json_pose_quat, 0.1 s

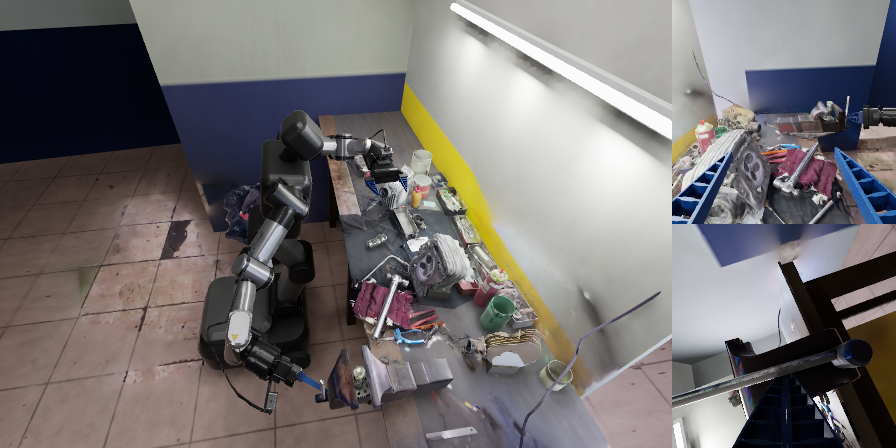R 49 -819 86, 83 -51 -20, -2 34 -94, 0. L 369 -260 312, 3 -100 0, -100 -3 -1, 100. Camera 36 -1163 1060, 10 71 -70, 99 -14 0
{"right": {"position": [0.049, -0.819, 0.086], "rotation": [0.384, -0.277, 0.724, -0.502], "gripper": 0.000}, "left": {"position": [0.369, -0.260, 0.312], "rotation": [0.491, 0.506, -0.495, 0.508], "gripper": 0.100}}

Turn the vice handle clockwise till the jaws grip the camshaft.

{"right": {"position": [0.049, -0.832, 0.083], "rotation": [0.378, -0.268, 0.727, -0.507]}, "left": {"position": [0.370, -0.259, 0.312], "gripper": 0.101}}
